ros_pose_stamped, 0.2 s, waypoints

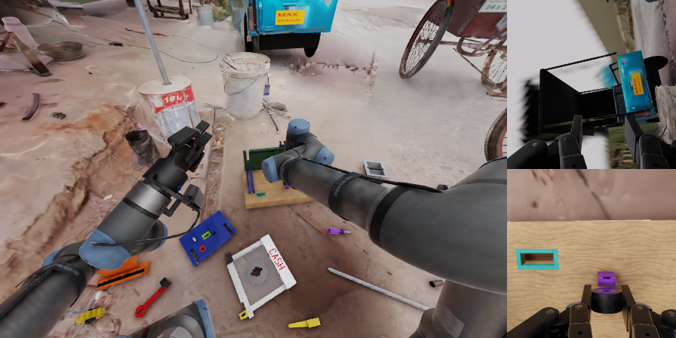R 607 -108 84, -2 1 -100, -17 99 1, 28. L 444 151 489, 88 -43 21, 29 12 -95, 40. Camera 94 4 750, 66 6 -75, 6 -100 -3
right_pose: {position: {x: 0.6071, y: -0.1084, z: 0.0837}, orientation: {x: 0.085, y: -0.996, z: -0.004, w: 0.009}}
right_gripper: {position: 0.0283}
left_pose: {position: {x: 0.4439, y: 0.1510, z: 0.4889}, orientation: {x: -0.264, y: 0.569, z: -0.607, w: 0.488}}
left_gripper: {position: 0.0400}

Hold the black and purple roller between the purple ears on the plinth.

right_pose: {position: {x: 0.6078, y: -0.1074, z: 0.0805}, orientation: {x: 0.084, y: -0.994, z: 0.003, w: 0.068}}
right_gripper: {position: 0.0000}
left_pose: {position: {x: 0.4435, y: 0.1508, z: 0.4892}, orientation: {x: -0.265, y: 0.568, z: -0.608, w: 0.487}}
left_gripper: {position: 0.0398}
